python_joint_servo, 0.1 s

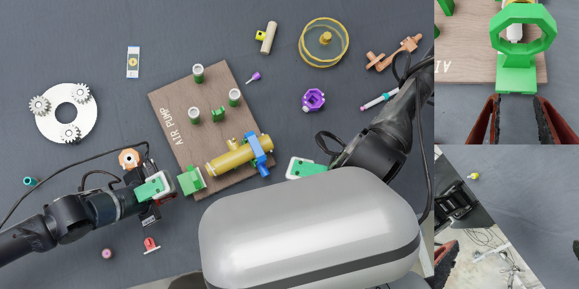R joints 31 148 -22 -8 -90 72, 170 -134 173, -11 9 -99, 80 -58 -14, 91. L joints -2 117 -46 32 33 10, 271 149 63, 11 -71 -70, -99 -15 0, 26. Camera 166 75 1037, 17 -5 -98, -26 -96 0
right.servo_j([0.540, 2.581, -0.382, -0.134, -1.563, 1.264])
right.gripper.move(0.091)
left.servo_j([-0.032, 2.048, -0.807, 0.559, 0.568, 0.177])
left.gripper.move(0.026)

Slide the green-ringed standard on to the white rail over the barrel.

left.servo_j([-0.023, 2.041, -0.801, 0.571, 0.564, 0.177])
left.gripper.move(0.027)
